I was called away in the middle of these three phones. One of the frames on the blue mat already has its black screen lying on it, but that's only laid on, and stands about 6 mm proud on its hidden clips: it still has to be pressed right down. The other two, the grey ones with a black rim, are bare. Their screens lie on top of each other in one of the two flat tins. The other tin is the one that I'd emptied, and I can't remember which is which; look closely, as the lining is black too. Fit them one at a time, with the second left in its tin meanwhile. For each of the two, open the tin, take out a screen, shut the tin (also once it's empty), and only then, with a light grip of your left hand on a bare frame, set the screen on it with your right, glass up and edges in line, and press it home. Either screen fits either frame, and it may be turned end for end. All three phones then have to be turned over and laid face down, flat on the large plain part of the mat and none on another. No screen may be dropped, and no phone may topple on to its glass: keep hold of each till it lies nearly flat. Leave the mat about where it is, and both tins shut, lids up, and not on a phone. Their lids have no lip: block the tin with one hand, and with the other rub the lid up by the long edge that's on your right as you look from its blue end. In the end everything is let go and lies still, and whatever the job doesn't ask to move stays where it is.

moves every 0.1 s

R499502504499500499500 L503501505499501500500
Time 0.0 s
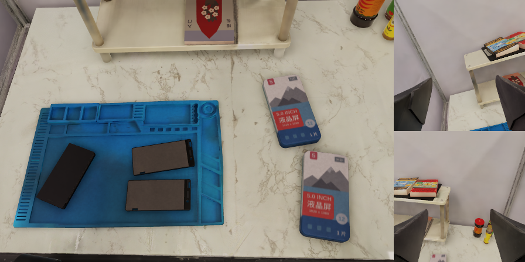C563 R569536304490465593599492508087 L427534292514466593596526495086

R499505508 L505502511498502501500
R497512518495500498495 L513505526496505502500
R496518528493500496495 L521508539494509503500
R495528541489499494500 L532513555492513505500
R494537551486499493500 L541516564492517505500
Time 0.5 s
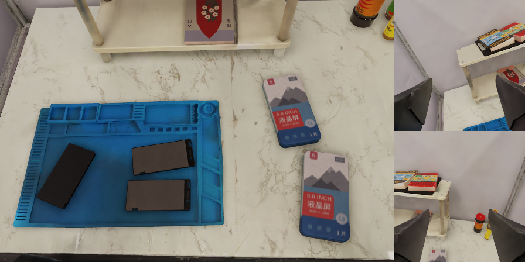C563 R568540310489471595599492509082 L430538302519474595595527489086

R495545556484498491500 L548520566493519506500
R495550557483497491500 L551521564494520506500
R497553554483497491500 L555522557496521505500
R498554550484496491500 L556521551498522505500
R499556546484495492500 L557525545498522505500
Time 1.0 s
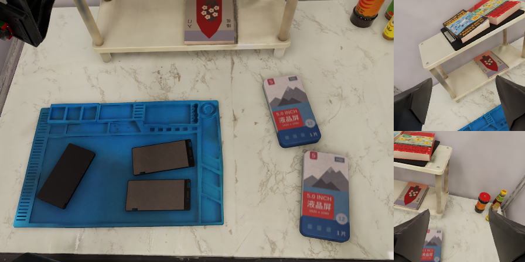C563 R566562334486499599598486514082 L449555332540497592588528462086

R501557542485495492500 L558527541499522504500
R503557538486495493500 L560530536499522503500
R503560537485494494500 L561534533499522503500
R505561534485494495494 L561539529498522503500
R506561532486494495494 L561542525498522503500
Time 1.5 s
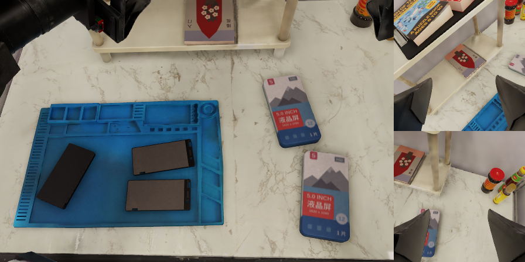C563 R568591351481528594596485524079 L472579351562515577573524436086

R506563527486493496500 L560545519498523502500
R506564524486493497500 L560547515498523501500
R507565521486493498500 L559550509498523501500
R508566518486493499500 L559551505498523500500
R508566514487493500500 L558553498497523500500
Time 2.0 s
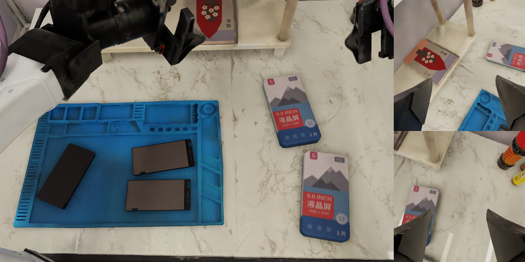C563 R570621358477552582594491533077 L493607358577529557555515418086

R508565511487493501500 L556554494497523499500
R507560507489493502500 L553556488497522499500
R505555505490493503500 L551558484497522498500
R501548503494494503500 L547557480496522498500
R498542502498494502500 L545555477496522497500
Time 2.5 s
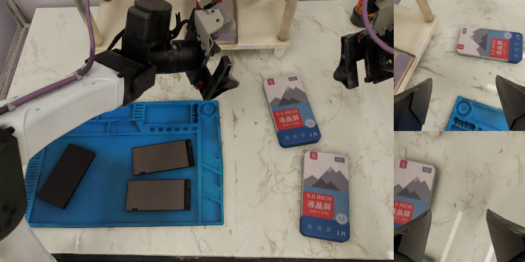C563 R573647358471568568593501538077 L510638354586538533535502406086

R494533503502495501500 L540549477497520496500
R493526505504496501500 L537544477499518496500
R493517509506497501500 L535533483502514495500
R493512510507497500500 L533524490504510495500
R494508509507498500500 L529513496505507495500
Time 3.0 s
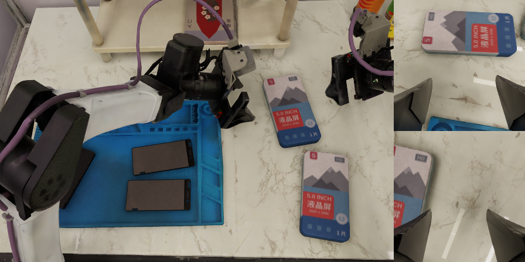C563 R572659357470569566592503539077 L520660348589541517521494403086

R493506508506498500500 L525506500506505495500
R494504508505498501500 L520498502506504494500
R495503507504498501500 L517492504506503494500
R496502506504498500500 L515486505506503494500
R495500505504498500500 L513484504506503495500
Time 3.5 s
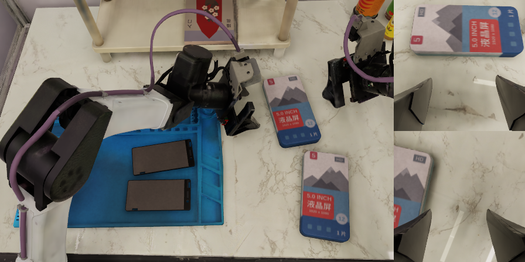C563 R571662358470568567592502539077 L523666347590541516520495402086

R495499505504498500500 L512483503505503495500
R495498505503498501500 L512482502505503495500
R496498504503499501500 L512482502505503495500
R496499504 L512483502504503495500
R496498504503498500500 L511484502504502496500
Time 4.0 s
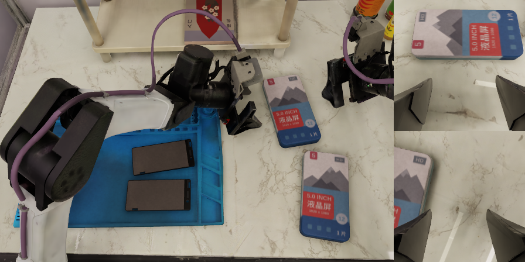C563 R571662358470567568592501540077 L525665348591539516519497402086

R496499503 L508487502503502497500
R497499502 L504493501
R498500500 L501497499
hold
hold
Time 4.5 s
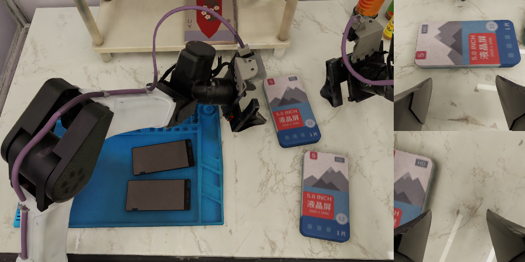C563 R570661359469565569591501541077 L527662348592536515517499401086

hold
hold
hold
R501506499 L503505498
R502512498 L506511496500501500500
R501522497499499500500 L508521496
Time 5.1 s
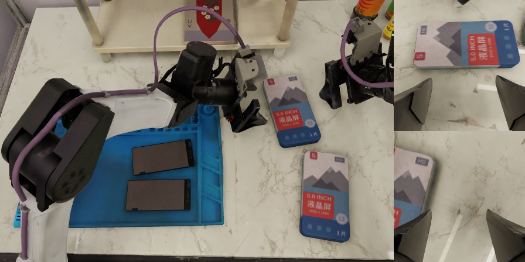C563 R570663358468566568591501541077 L528663348592536515516499401086

R500528498 L509530496
R500523500 L506531498
R500516502 L504525500
R498505505503500500500 L503515502
R497499506504500500500 L504509502
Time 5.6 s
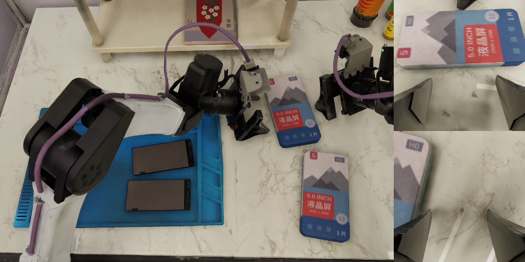C563 R570672357468567567591502542077 L530671347592536513515498401086

R492499503 L508508502
R489501500 L511509503
R488501499 L512505504
R489500500 L510502505
R494499501500503500500 L505503505
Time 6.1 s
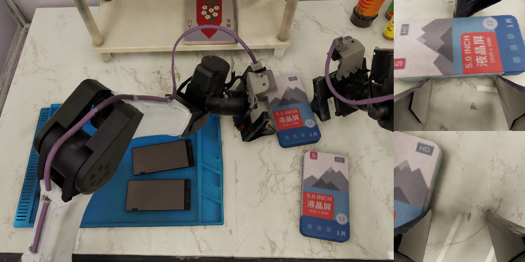C563 R566673357467566568590499544076 L534672346593535512513499401086

R494499500 L502504505
R494498500 L501504504
R494498499 L501504504
R494498499 L501504504
R494498499 L501504503
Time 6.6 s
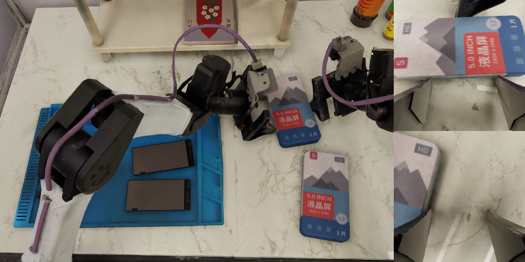C563 R566673357469566568590499543076 L534672347593536513515498401086

R494498499 L501503502
R494498499 L501502501
R495498499 L501502501
R495498499 L501502500
R495498499 L501502501
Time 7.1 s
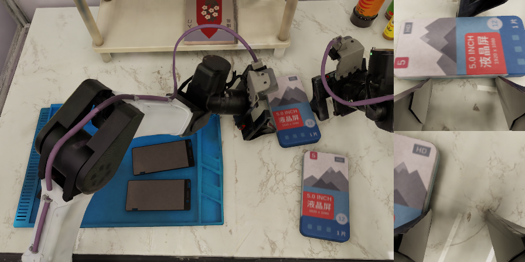C563 R566673357470566568591499541075 L534672347592536514516499401086

R495498499 L500502500
R495498499 L501502500
R495498500 L501502500
R496498500 L501502500
R496498500 L501502500
R496498499
R496498499 L501502500
R496498500
R496498500
R496498500
R497498500
R497498500 L501502500
R497498499
R496496500 L500501500
R497494500
R497492500
R497490500
R497488500
R496488499
R496488499
R496488499
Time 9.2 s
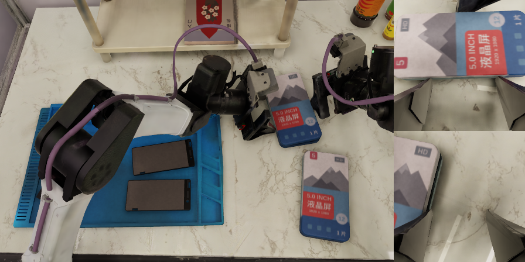C563 R566670357470565570591499541075 L534672348592536514516499401086

R496487499
R495485499
R492482498497499507500 L499499499
R490480496496499512500 L497497499
R486480491495499517500 L494497499
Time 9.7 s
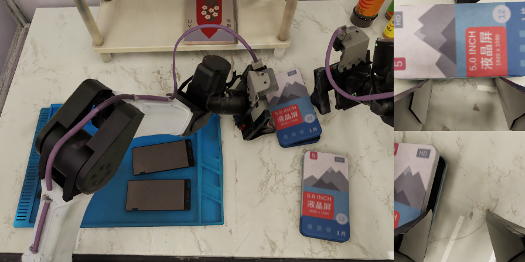C563 R564664357468564570591502540075 L534672348592536514516499401086

R483480486495499520500 L491497498
R480484480493500522500 L487498498
R479492474491502523500 L483498497
R482502469489508518500 L480498496
R490506471489515512500 L477498495
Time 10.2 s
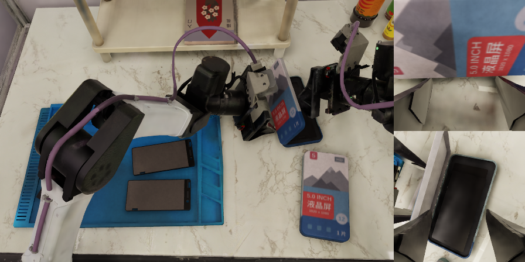C563 R550659348447557562584532543075 L534672347593535515516500401086

R495502479493521505500 L477498493
R499499487496524499500 L476498493497501502500
R502501497498527494500 L478498495497501502500
R506504505499529492500 L480498495498501502500
R510509512501526491500 L482498495498501502500
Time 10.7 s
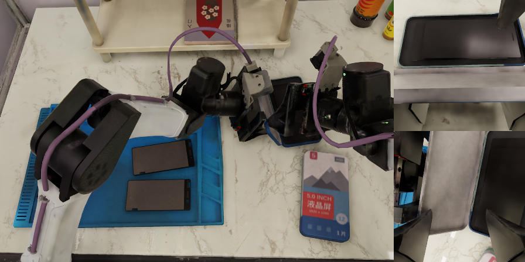C563 R537658336450560563586541530075 L531672347593534514515500401086

R509512514502522492500 L484498494
R513512514502517492500 L486497495
R516512513502514493500 L489497494498500502500
R518512512501511493500 L492497493
R520512512501510494500 L496497494
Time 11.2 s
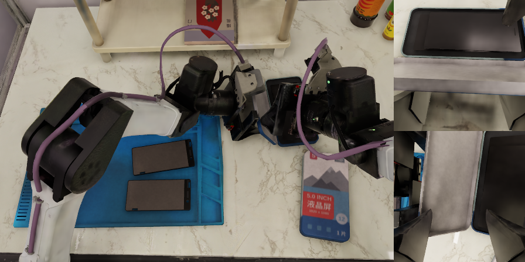C563 R534658337456560567589539523075 L528672348592536515516499401086

R521511513501509493500 L498498495
R522511513501509493500 L500497497
R522510513502509493500 L501498498
R521509511501509493500 L501497499
R518507508501507494500 L501498499
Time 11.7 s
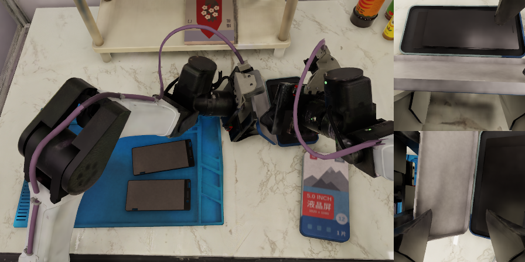C563 R535660338459561568590538520075 L527672347592537515516499401086

R516504506501506495500 L501498499
R512500505501504497500 L502497499
R507498504502502498500 L501498500
R502497502 L501498500
R500497500 L501498501
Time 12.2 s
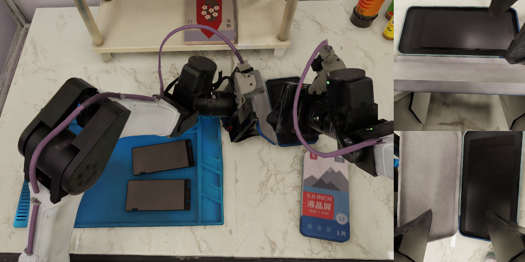C563 R539662339465562570593534515075 L527672346592537513515498401086

R499497500 L501498501
R498497500 L501499502
R498497500 L501498502
R498497500 L500499502
R498497500 L501498502
R498497500 L501499502
R499497500 L501499502
R499497500 L501498502
R499498500 L501499501
R503498499502501496500 L500499501
R506499499504502492500 L500499501
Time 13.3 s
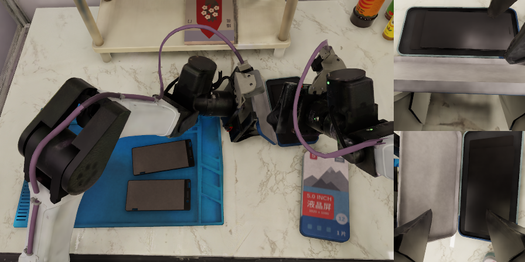C563 R539661339466562571593533516075 L527672346592536513515498401086

R514500497508505483500 L500499501
R521502496511508475500
R521506497512508474500
R522508500512509475500
R518510504509508482500
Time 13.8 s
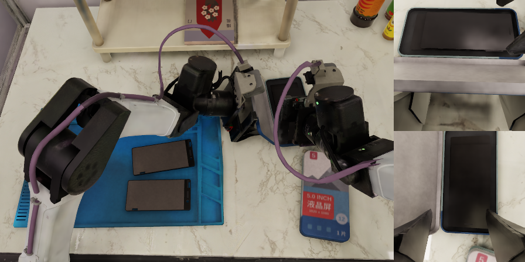C563 R544663337483560578598511514075 L527672346592536513515498401086

R513511505506506488500
R507510505503504494500
R504512503501502496500
R502511501500501497500
R501509501499501497500
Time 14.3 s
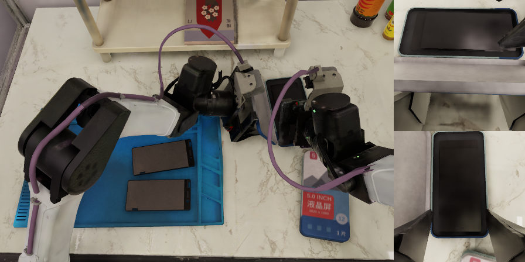C563 R547665338491556582599502510075 L527672346592536513515498401086

R500508500499501497500
R500509500498501497500
R500509499498501498500
R500508499
R500503500
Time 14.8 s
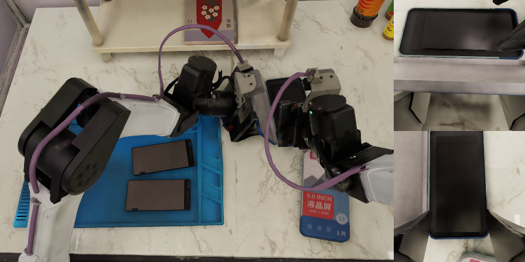C563 R547667338492557582600500509075 L527672346592536513515498401086

hold
hold
hold
R499502501
R499504501
R499507500
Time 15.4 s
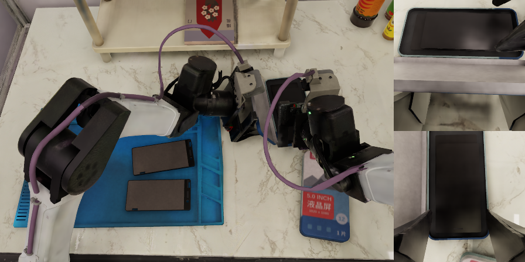C563 R547668338493558581600500509075 L527672346592536513515498401086

R499509500
R499508499
R500509498
R501505498
R501503499
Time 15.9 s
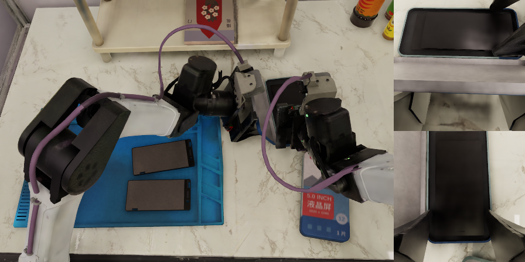C563 R547670338493557582600500509075 L527672346592536513515498401086

R501502499
R501502498
R502503497
R502503497
R501503498
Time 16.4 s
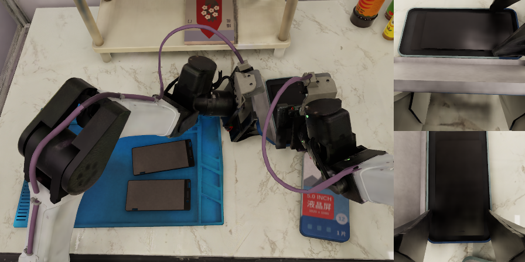C563 R547670338493557582600500509075 L527672346592536513515498401086

R501501499
hold
hold
R500500500500500500480
R500500500500500500480
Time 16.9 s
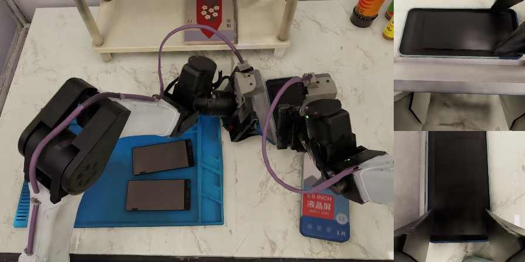C563 R547670338493557582600500509070 L527672346592536513515498401086

R500500500500500500485
R500501499500499500489
R500500499500499500489
R500500499500499500489
hold
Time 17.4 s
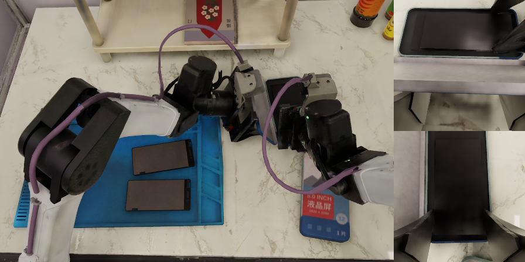C563 R547670338493557582600500509068 L527672346592536513515498401086

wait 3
R499498500
R499496500501499500490
R499490501502500501490
R498484503504500502490
R499473503504500502490
R499464503504500501490
R503456501500500500490
R505451502498500499490
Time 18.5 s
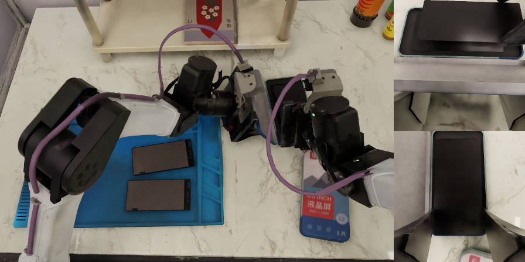C563 R547663337491556583599501510067 L527672346592536513515498401086

R520455506
R536465506
R551478504497501498490
R553482504497499498490
R543480505499497499490
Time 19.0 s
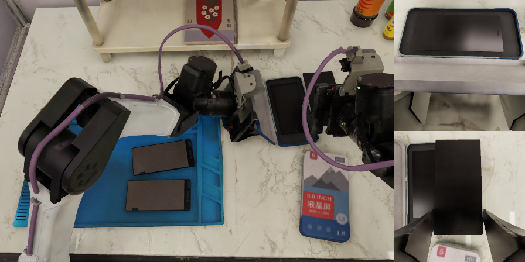C563 R563655339496559581600500505067 L527672346592536513515498401086

R534476508501496500490
R520475509503495500490
R512476509504495500490
R505479507504496500490
R502480507504497500490
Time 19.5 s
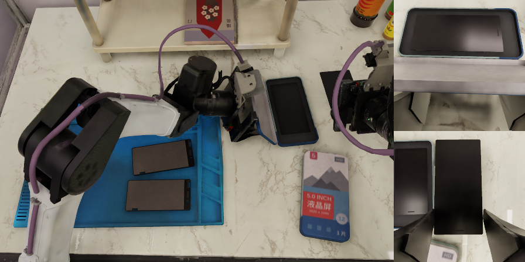C563 R571654339493561579600500508067 L527672346592536513515498401086

R501479507504499501490
R502479508505500501490
R503478509505500501490
R503478509505500501490
R502480508505500500490
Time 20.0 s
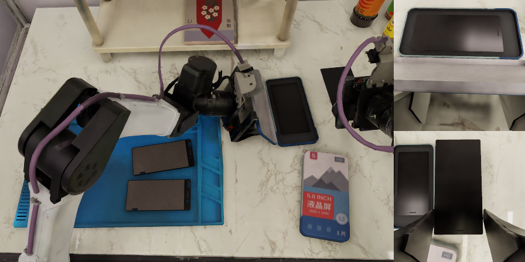C563 R571650340492559581600500509067 L527672346592536513515498401086

R501487505503500500490
R500497500
R500503499
R500504499
R500503500
